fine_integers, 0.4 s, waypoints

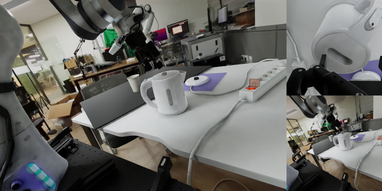R 480 -91 191, 19 -25 -95, 47 87 -14, 89. Camera 1 -415 307, 70 63 -34, 56 -78 -29
48050,-9102,19143,6707,27945,-2965,8860

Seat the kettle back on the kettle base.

44453,-3496,19477,13738,24281,-3109,8840
